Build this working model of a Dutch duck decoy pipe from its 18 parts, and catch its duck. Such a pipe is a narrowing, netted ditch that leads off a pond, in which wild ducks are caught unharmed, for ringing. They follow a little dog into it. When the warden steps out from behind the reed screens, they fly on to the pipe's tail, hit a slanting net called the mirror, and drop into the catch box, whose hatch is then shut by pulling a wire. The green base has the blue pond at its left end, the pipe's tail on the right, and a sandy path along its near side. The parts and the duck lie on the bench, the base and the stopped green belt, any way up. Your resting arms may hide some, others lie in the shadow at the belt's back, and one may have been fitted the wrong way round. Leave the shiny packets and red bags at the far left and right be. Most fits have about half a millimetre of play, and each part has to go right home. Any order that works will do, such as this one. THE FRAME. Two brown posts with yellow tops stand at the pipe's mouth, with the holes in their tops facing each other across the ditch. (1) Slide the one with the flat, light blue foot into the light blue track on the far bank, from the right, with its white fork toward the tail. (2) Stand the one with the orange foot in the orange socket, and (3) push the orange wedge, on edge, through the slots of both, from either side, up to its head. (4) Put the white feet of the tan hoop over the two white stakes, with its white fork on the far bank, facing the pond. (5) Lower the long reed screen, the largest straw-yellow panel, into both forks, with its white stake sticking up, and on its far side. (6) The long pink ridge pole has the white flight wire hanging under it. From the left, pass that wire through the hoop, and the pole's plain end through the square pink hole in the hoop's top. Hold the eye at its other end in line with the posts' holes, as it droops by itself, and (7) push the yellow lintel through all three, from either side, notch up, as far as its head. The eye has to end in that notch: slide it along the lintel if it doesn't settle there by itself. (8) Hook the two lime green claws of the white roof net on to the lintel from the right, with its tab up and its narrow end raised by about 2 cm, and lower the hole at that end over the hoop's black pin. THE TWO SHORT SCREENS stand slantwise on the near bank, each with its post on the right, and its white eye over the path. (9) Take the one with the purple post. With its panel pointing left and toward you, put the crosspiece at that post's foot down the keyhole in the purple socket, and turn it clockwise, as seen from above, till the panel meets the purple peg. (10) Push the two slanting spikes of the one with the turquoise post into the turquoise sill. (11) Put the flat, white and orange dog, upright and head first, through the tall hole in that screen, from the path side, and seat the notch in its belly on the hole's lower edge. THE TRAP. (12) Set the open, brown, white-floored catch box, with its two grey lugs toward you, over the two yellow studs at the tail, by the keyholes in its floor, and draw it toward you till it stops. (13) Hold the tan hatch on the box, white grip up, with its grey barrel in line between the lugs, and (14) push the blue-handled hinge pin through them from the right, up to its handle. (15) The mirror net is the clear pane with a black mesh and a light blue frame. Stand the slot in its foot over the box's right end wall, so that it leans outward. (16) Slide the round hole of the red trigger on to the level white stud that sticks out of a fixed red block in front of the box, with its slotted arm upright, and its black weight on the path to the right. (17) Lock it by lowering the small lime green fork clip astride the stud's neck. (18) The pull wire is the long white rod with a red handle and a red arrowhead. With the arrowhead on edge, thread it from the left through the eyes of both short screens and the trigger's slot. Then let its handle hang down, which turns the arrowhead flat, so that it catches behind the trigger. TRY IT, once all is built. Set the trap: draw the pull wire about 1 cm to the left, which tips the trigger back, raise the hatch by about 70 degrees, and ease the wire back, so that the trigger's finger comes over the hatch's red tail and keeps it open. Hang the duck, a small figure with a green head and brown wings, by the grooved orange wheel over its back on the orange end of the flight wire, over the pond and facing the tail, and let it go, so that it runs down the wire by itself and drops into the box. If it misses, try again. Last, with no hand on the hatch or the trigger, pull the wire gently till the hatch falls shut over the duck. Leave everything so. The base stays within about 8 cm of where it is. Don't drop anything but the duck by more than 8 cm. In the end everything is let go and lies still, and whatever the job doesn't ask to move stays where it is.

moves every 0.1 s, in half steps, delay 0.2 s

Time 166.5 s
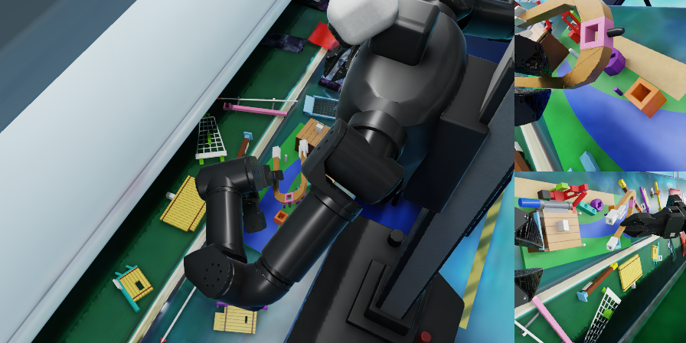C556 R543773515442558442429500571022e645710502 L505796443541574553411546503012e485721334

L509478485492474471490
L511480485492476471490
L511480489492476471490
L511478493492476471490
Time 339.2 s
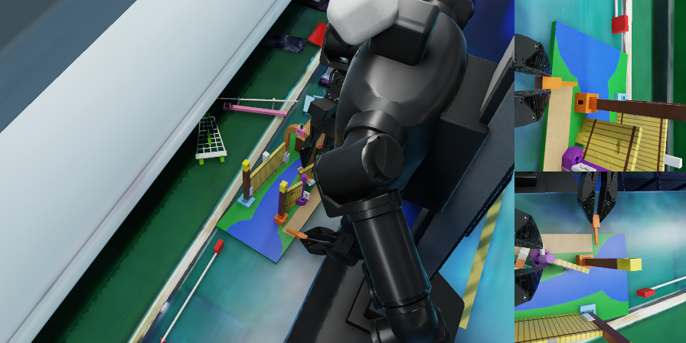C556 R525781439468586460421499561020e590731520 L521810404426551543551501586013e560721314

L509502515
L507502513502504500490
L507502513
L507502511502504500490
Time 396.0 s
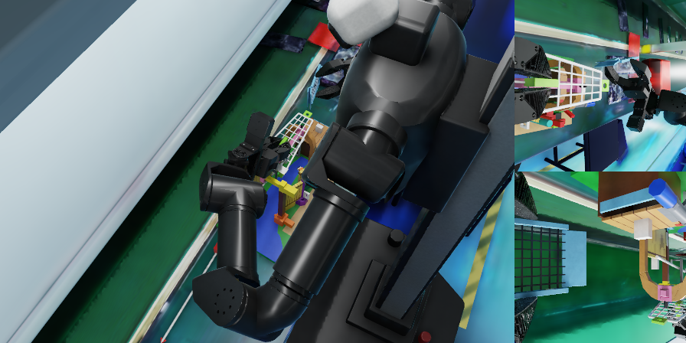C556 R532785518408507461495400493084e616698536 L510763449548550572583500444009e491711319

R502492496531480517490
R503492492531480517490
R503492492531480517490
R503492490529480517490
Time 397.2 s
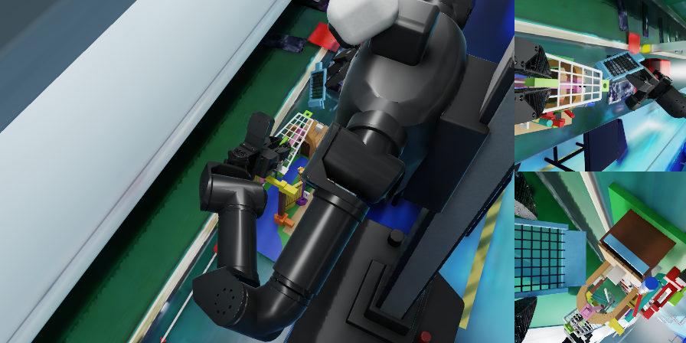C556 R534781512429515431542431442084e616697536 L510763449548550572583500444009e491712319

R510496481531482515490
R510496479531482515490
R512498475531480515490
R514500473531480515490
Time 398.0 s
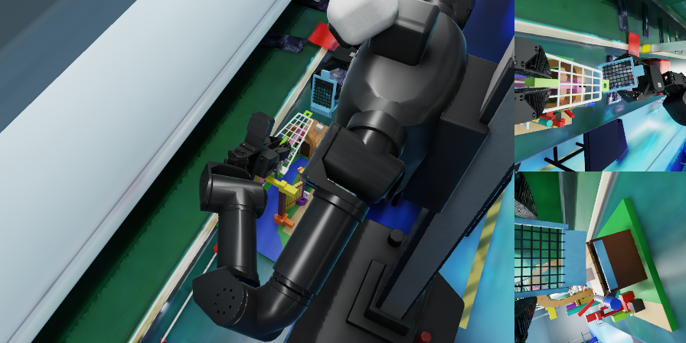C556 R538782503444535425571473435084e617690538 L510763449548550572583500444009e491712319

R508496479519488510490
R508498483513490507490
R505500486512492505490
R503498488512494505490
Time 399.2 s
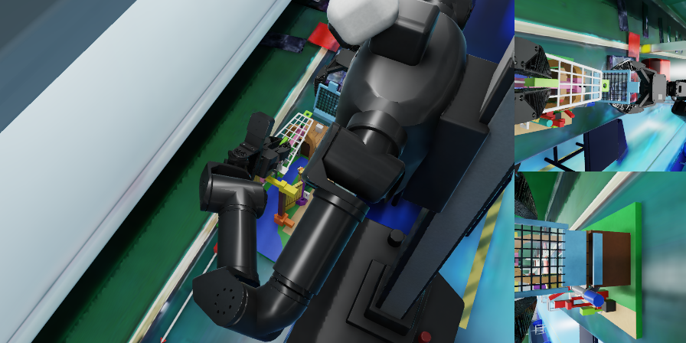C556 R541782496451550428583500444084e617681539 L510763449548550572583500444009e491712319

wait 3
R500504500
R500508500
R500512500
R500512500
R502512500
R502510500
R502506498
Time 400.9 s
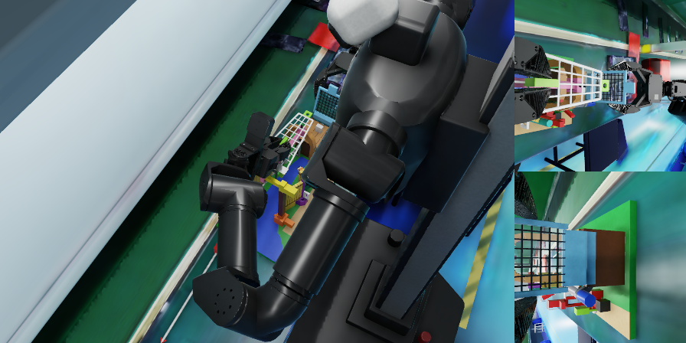C556 R541785496451550428583500444084e617684539 L510763449548550572583500444009e491712319

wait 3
R500502502
R498504502
R500508502
R500510500
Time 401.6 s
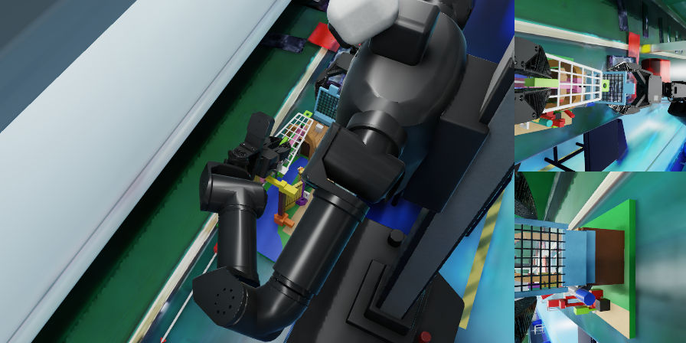C556 R542785495451550428583500444084e617684539 L510763449548550572583500444009e491712319

R498510498
R496510496
R496508500
R496504504
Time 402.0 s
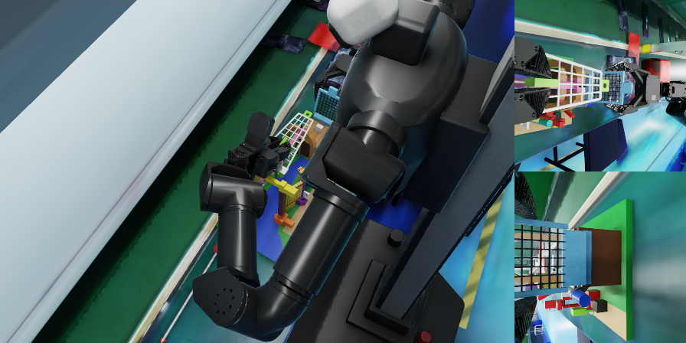C556 R542787495451550428583500444084e617686538 L510763449548550572583500444009e491712319

R496508504
R496512504
R498514502
R498514502
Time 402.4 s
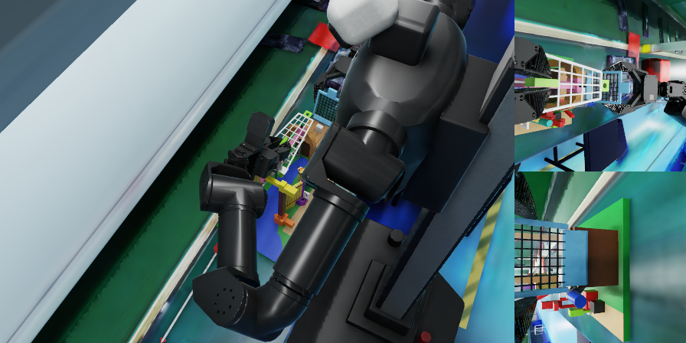C556 R541789495451550428583500444084e617687538 L510763449548550572583500444009e491712319

R500510500
R500510500
R500512500
R500512498
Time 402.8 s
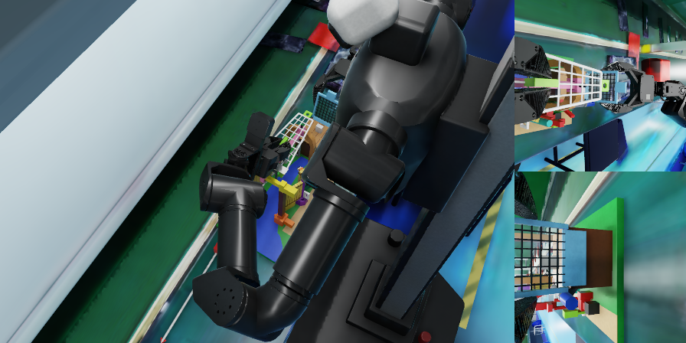C556 R541791495451550429583500444084e617690538 L510763449548550572583500444009e491712319

R502506500
R502506500
R502506500
R502506500
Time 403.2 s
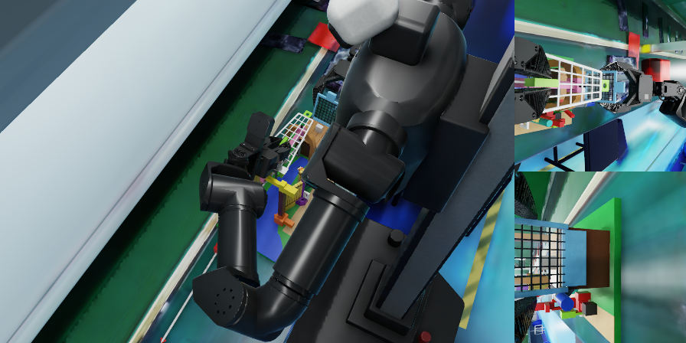C556 R541792495451549428583501444084e617691538 L510763449548550572583500444009e491712319

R500506500
R500506500
R502506500
R502506500
R500506500
R500506500
R502506500
R502506500
R500506500
R500504500500500498514
R500504500500500500510
R498500500500500500508
hold
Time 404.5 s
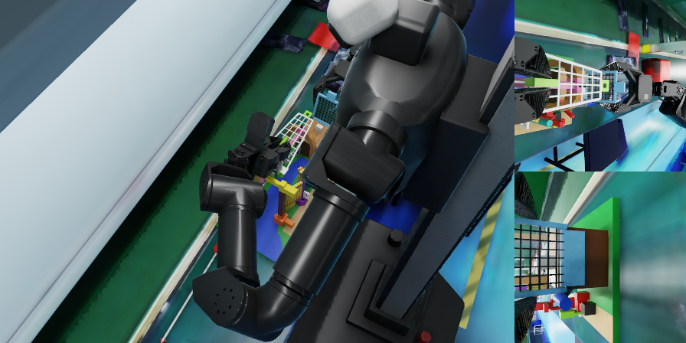C556 R541792495451550428583500444086e617691538 L510763449548550572583500444009e491712319

hold
hold
R507490513
R514484521
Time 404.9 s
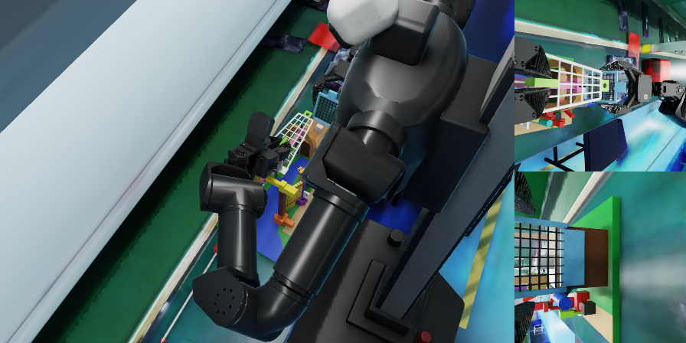C556 R541792495451550428583500444092e617691538 L510763449548550572583500444009e491712319

R516488523
R511496513
R509494511
R511492511
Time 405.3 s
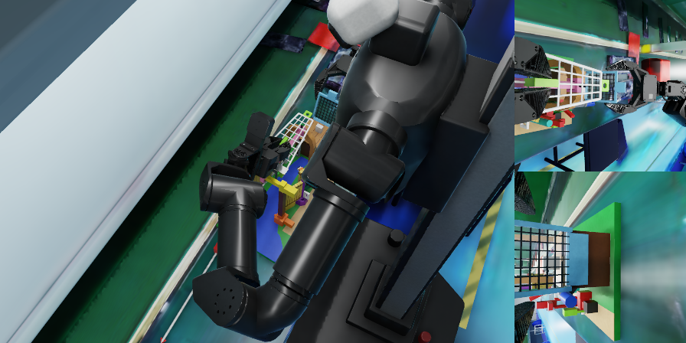C556 R543790498451550428583501444092e617689538 L510763449548550572583500444009e491712319

R511494513
R509496509
R507496509
R507496509
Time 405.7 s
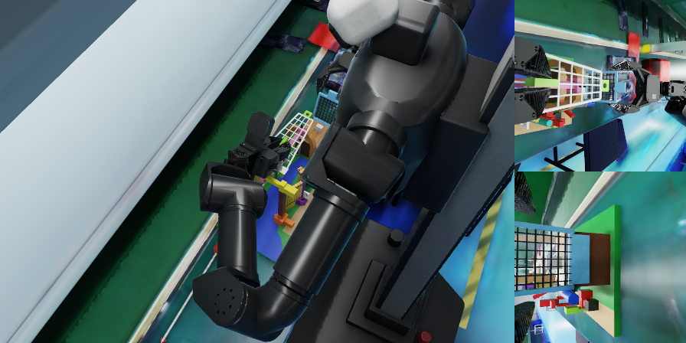C556 R544788500451550428583501444092e617687538 L510763449548550572583500444009e491712319

R509496509
R507498509
R506500505
hold
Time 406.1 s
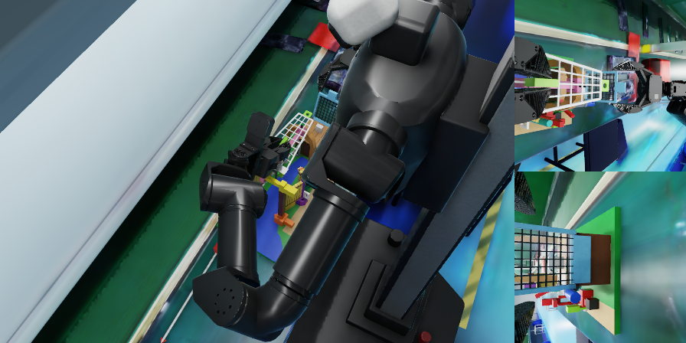C556 R545787502451550428583501444092e617686538 L510763449548550572583500444009e491712319

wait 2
L497502494
L495504492
L493508489
L493508489
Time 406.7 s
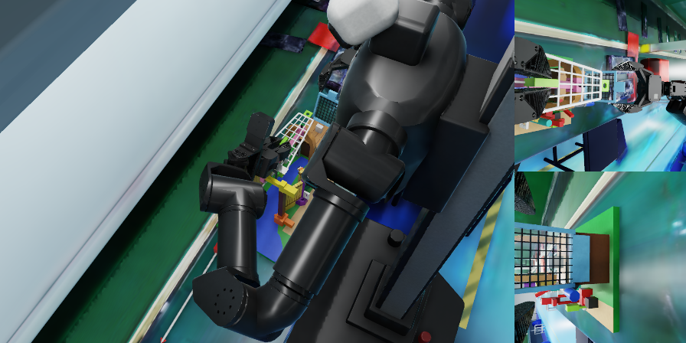C556 R546787502451550428583500444092e617686538 L510763449548550572583501444009e491711318

L493508489498500500492
L491508489
L493504491
L496504496
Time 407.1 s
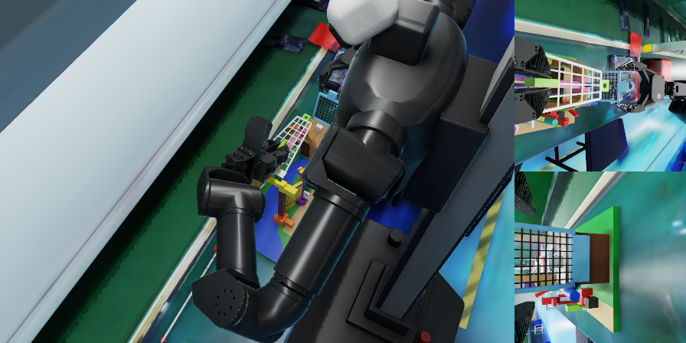C556 R546787502451550428583500444092e617686538 L508764447548550572583500444009e491710317

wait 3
L500502496
L498502496498502498492
L495502492
L491500491
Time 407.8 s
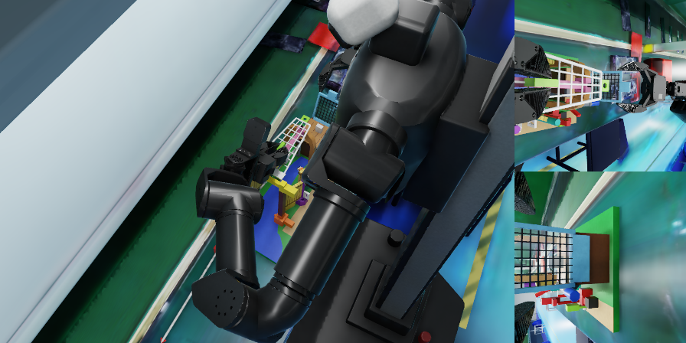C556 R546787502451550428583500444092e617686538 L508765446549550571583500444009e491710317

L491500489
L493500489
L495500493
L495502492
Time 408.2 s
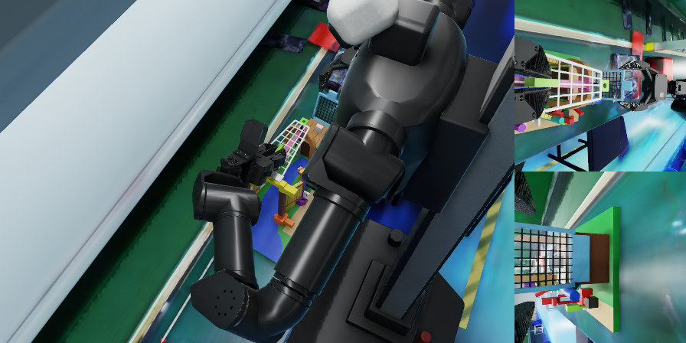C556 R546787502451550428583500444092e617686538 L507765444549550571582499443009e491708316

L493502489
L493502491
L494504495
L496504498
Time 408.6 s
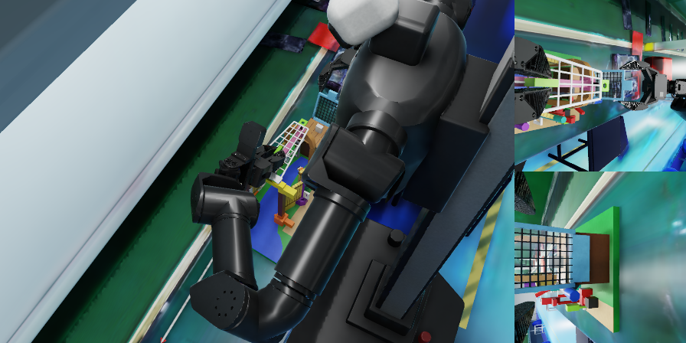C556 R546787502451550428583500444092e617686538 L506765443550550571582499443009e491707315

L498504498
L498504498
L498504498
L498504498
L498502498
L498502498
L498502498
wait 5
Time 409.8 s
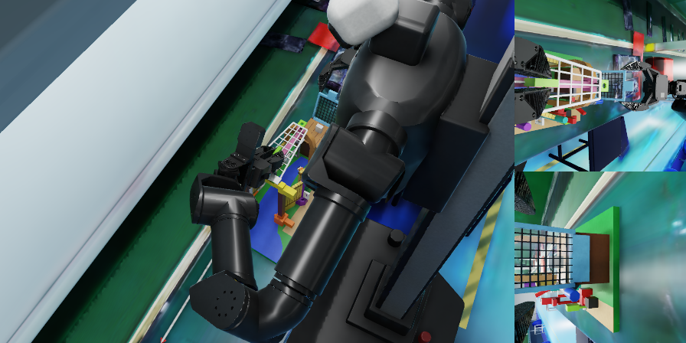C556 R546787502451550428583500444092e617686538 L506765442549550571582499443009e491707315

L500502498
L500504498
L498502498
hold
L500506500496500504492
L502510504491500509492
L504506504493500507492
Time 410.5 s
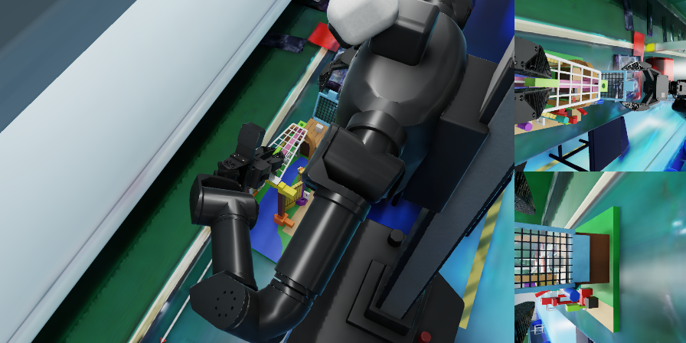C556 R546787502451550428583500444092e617686538 L505765442549551571583499444009e491707315

L506504505492500505492
L505508507489500507492
L506506505492500505492
L502504500
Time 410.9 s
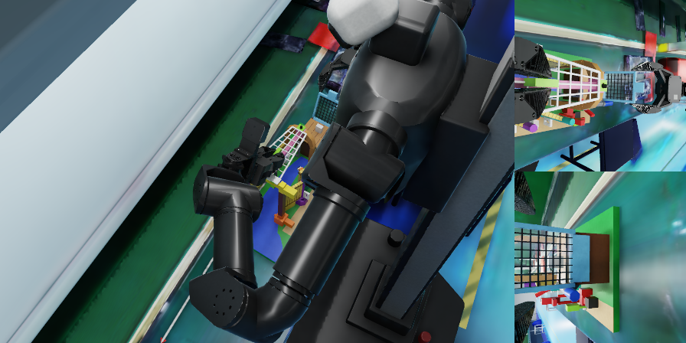C556 R546787502451550428583500444092e617686538 L506767443546558568583500444009e490708316

L500504498
L502506500
L502506500
L500504498
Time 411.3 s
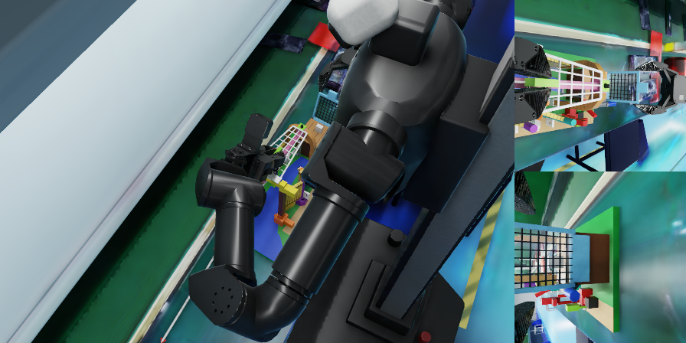C556 R546787502451550428583500444092e617686538 L506767443545560566583500444009e489708318

L500506498
L500506498
L500506498
L500506498
L500504498
L500504498
L500506498
L500506498
L500504498500500500514
L500502500500500500509
L500500500500500500506
L504492504
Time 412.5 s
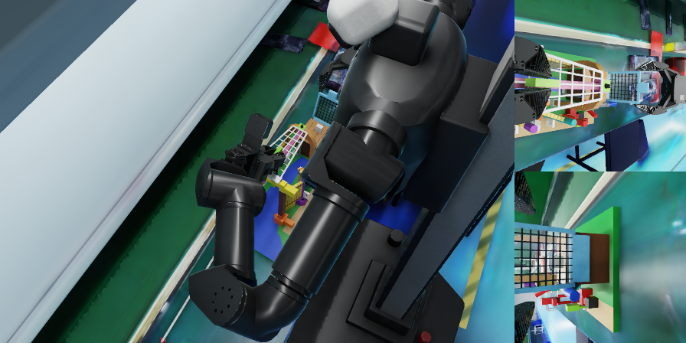C556 R546787502451550428583500444092e617686538 L506768443545560566583499444013e489708318

L504492504
L504492504
L495480492
L486468479
L477466470
L477466468
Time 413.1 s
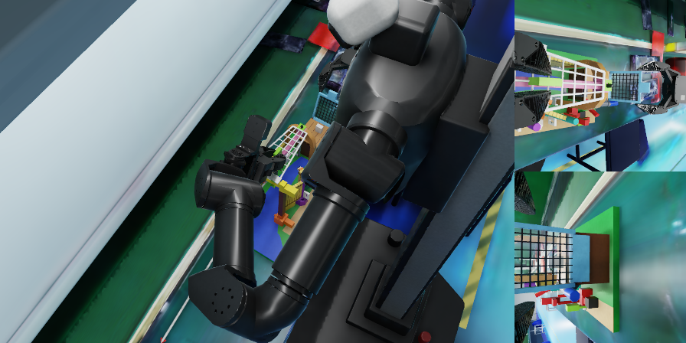C556 R546787502451550428583500444092e617686538 L505766441545560566583499444016e489706316

L486480481
L495492493
L504496502
L504496502
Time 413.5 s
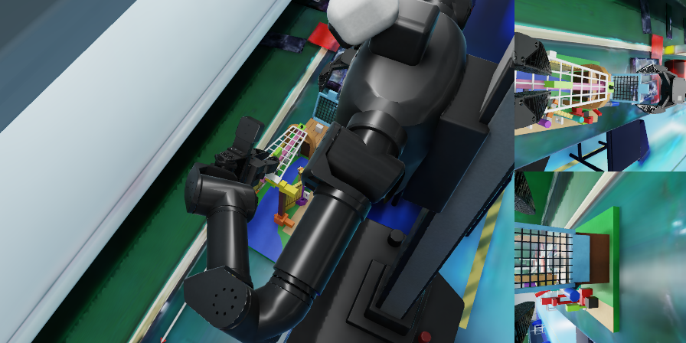C556 R546787502451550428583500444092e617686538 L501762436544561566583500444016e489699312

L504496502
L504496502
L502496502
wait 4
R521488518506502497500 L480498478493504511513
R541474536513506491500 L458498456488508521513
R539478532513506491500 L457496462490506521510
R539468509508506495460 L466502471490504519500
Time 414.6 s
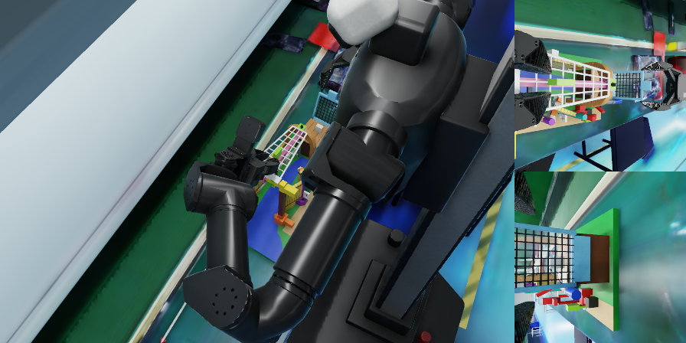C556 R548786505450552431582501442092e618682539 L499761434544564563582502442022e489697312

R542452500506508497460 L472506471488506519500
R550444500508508495460 L469508469488506521500
R534464497504506496460 L478504480493502515500
R529462487502506498472 L478508480491500515500
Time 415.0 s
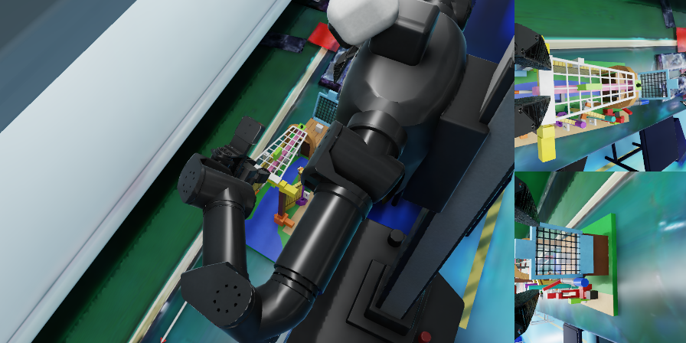C556 R556777508448559438578502437063e618666538 L493762427537574556578508438028e489691310

R530450479502510502483 L472514473488502519500
R538440475502512500493 L470516471488502521500
R528460480500508500500e487454489 L480512478493500513500
R519462472498510502500e489462491 L482516478491498513500
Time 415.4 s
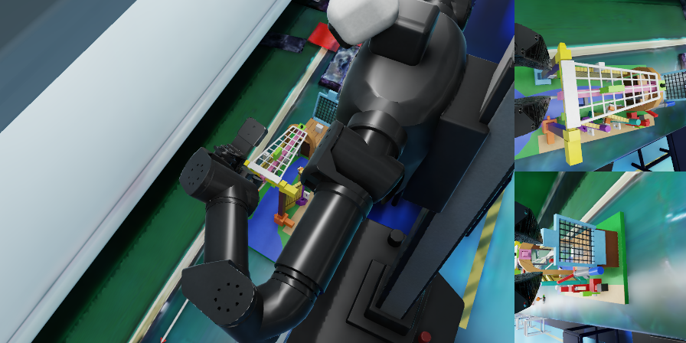C556 R562768506444560443574504433031e617653536 L487764423527582551576514436028e489689310

R520456460496514504500 L472524471488498519500
R526446452496516504500 L475526470486498519500
R517464469498510502500 L484518477491498511500
R506480458494516503500 L482524474489494513500
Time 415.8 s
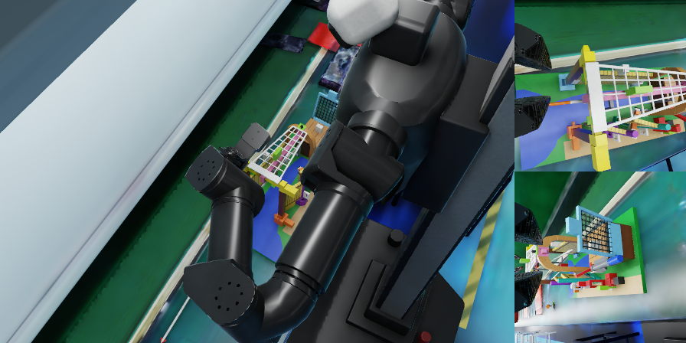C556 R566759500438558447567505426030e616645533 L482767418516588545574519436028e489688309

R497486440489524509500 L467538463484490521500
R500488436489522507500 L479536468486490517500
R487504443490520505500 L483540468487490511500
R475518440487522507500 L477546468485486513500
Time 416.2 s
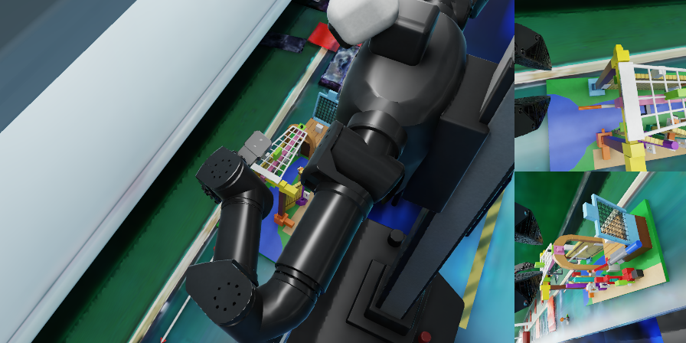C556 R567754491429554454557504418030e619644531 L475773412502593537575523438028e490690309

R472520433485522509500 L477550466485484513500
R469524437487520507500 L489554471487484507500
R467526439487518507500 L488558473486484505500
R463526439487516507500 L484562473486484505500e508564525
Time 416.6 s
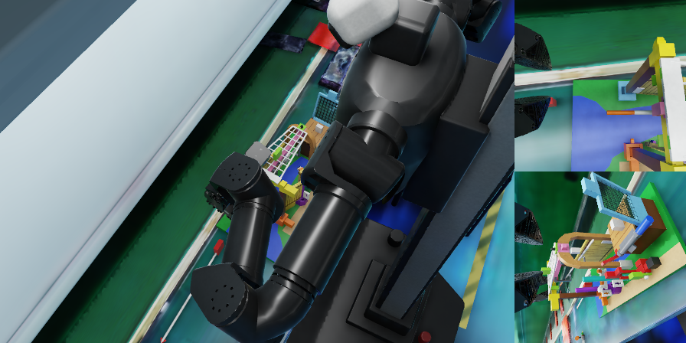C556 R563758479420547462543500410030e623654533 L470781406489595528578525443028e490697312

R476518458492510503500 L491542483490488503500e509546517
R472514455492508505500 L497548484490488501500
R466520449492512505500 L491556487490486503500
R459518438489512507500 L493568485488484501500
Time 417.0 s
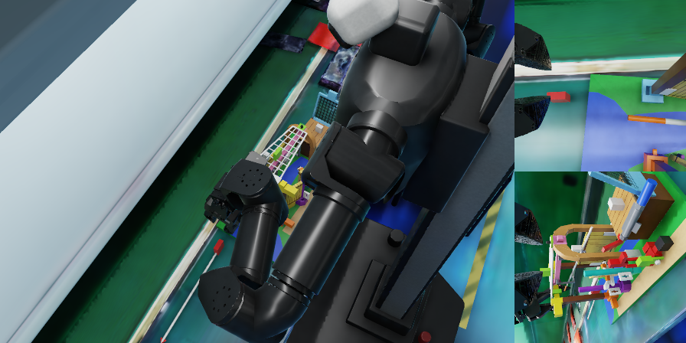C556 R557763470415542468533495406029e624670535 L466791401483597518583524449028e491707316

R472510455492508503500 L497546490490488501500
R472510457494506503500 L501520494496496500500
R464518451495508506500 L500506498
R457518440493508507500 L496502496
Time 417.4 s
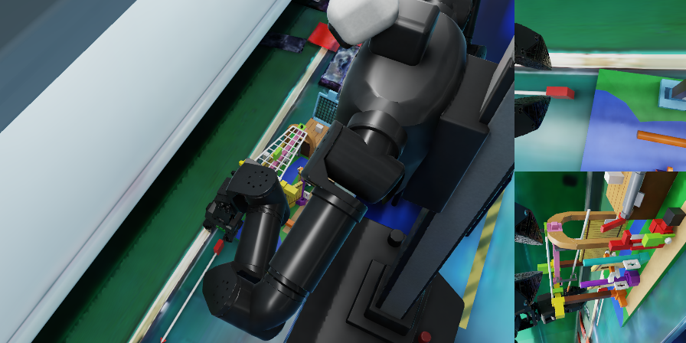C556 R550767460412538472526491404029e623685535 L465800400481598511587522455028e491715321

R470510457496506504500 L496500496e508510501
R469514461498504504500 L496500496e508510501
R462524456501504506500 L498504498
R456526450501504510500
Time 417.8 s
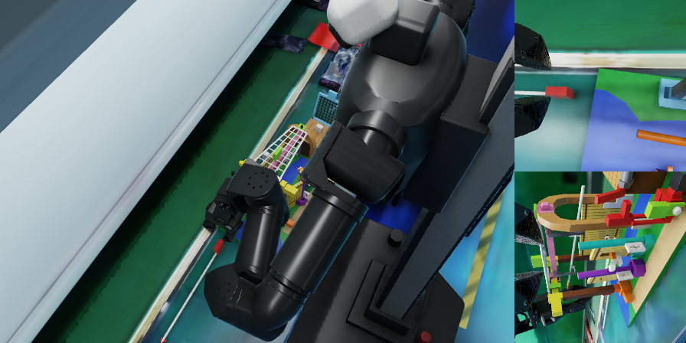C556 R544770451409535476522489403029e621700532 L465800399481598511587522455028e491715321

R467518465499504508500
R474522476503500506500
R479528484509500507500
R479526486509500507500
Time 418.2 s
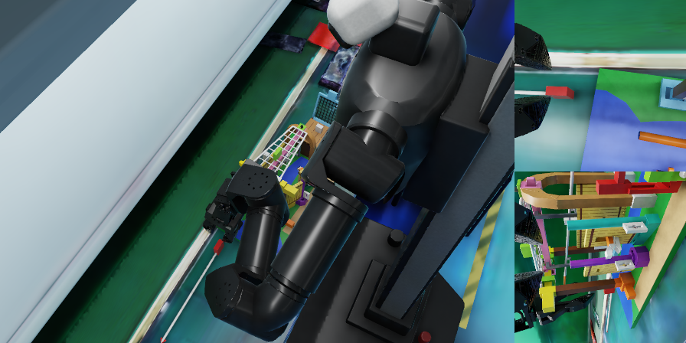C556 R537774443407530478520490403029e618713527 L465801399481598511587522455028e492716321

R483520486506500505500
R485516491506500505500
R489514493506500505500 Le510510501
R490512495 Le510512501
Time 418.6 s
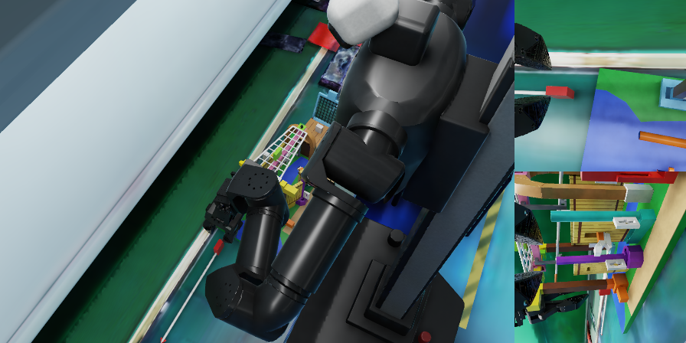C556 R533779440406528479520495402029e615719524 L465801399481598511587522455028e492716321

R492508495502498502500
R492508495504498504500
R490508495
R490508497
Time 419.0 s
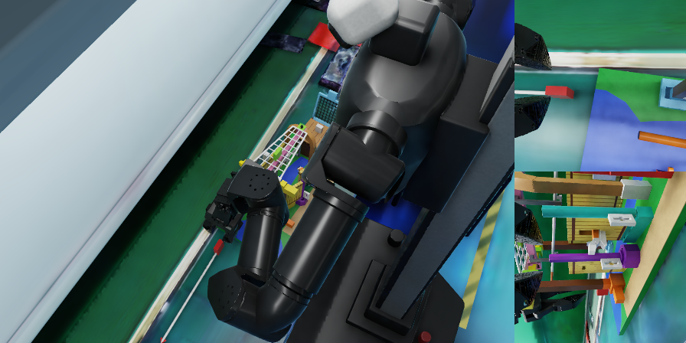C556 R532781439406527479521498402029e614722523 L465801399481598511587522455028e493717320

R492506499502500502500e478512500
R494504499e480508502
R496500498
hold
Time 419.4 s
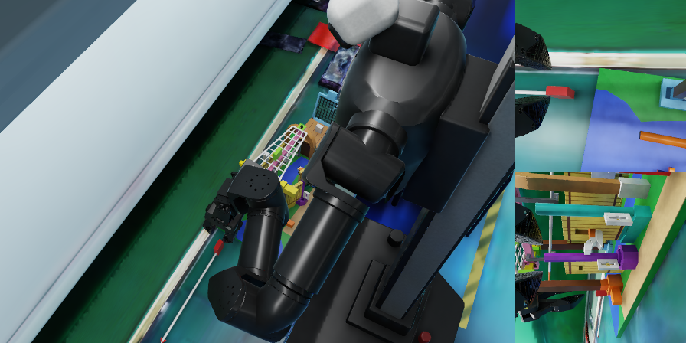C556 R531783438406526480521499402029e612724522 L465801399481598510587522455028e493717320

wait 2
R486504499502502500493 L500516498493500487500
R474508496502502500493 L502532496488500475500
R464506495500500500495 L492540499490498477500
R466506497 L490540501493498483500
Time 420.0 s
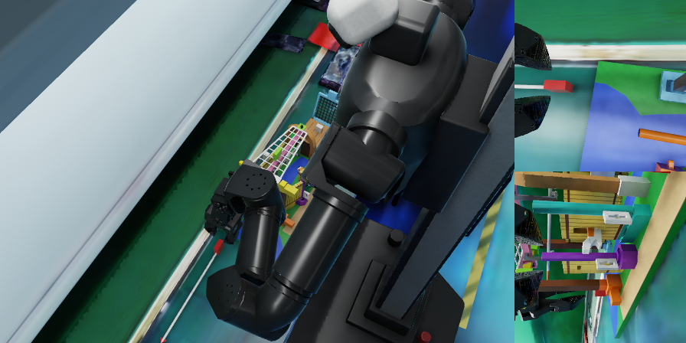C556 R529784438406526480520500402026e611725522 L467803399488599507588514454028e493718322

R476502498 L494530499495500490500
R482502498 L494524499
R486504499e476508502 L498524500
R486502499e474508502 L502524500
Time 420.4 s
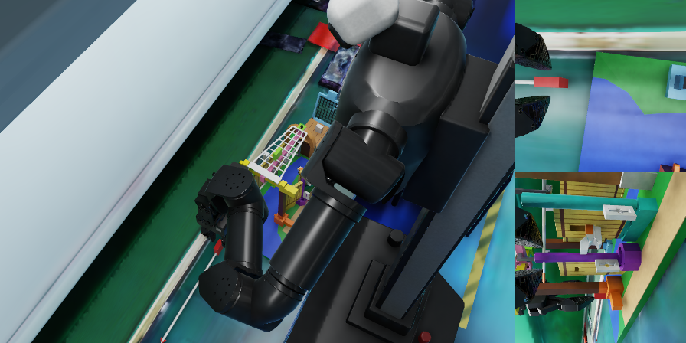C556 R524785437406526480521500402024e608727521 L465810399499600503589502454028e491720326

R488500495 L504520500
R492500497 L504512500
R494502499 L504510498
R492504499 L502512498
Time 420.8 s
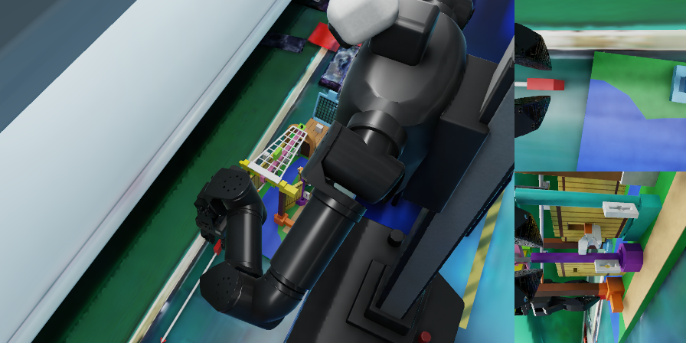C556 R522785436406526480521500402024e605728521 L465814399499600502589502454028e491722327

R490502497 L502514498
R488502499e480506500 L502512500
R488502499e476506502 L502512500
R494500497 L502508500
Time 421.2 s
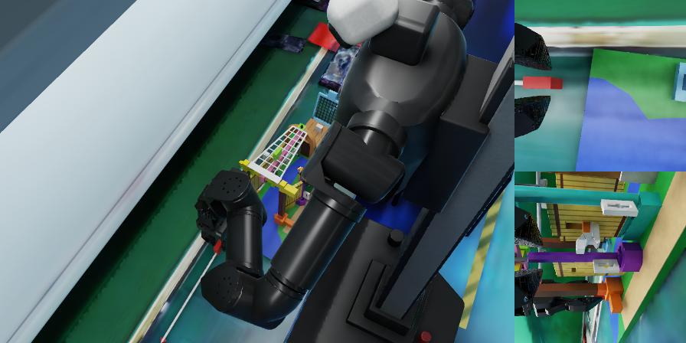C556 R521786436406526480520500402024e604728521 L465816399499600502589502454028e492722327

L502504500
R500500500500500500489 L502500500500500498485
R498500500500500500489 L502500500500500498485
R498500500500500500492 L498500500500500500488
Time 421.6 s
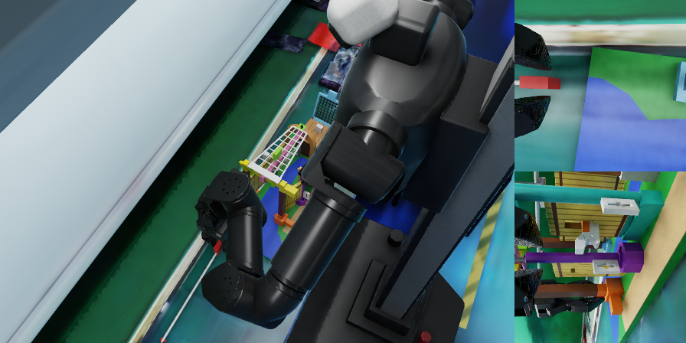C556 R520786436406526480521500402022e601729521 L465817399499600502589502454027e492723328

L498500500500500500495
hold
hold
hold
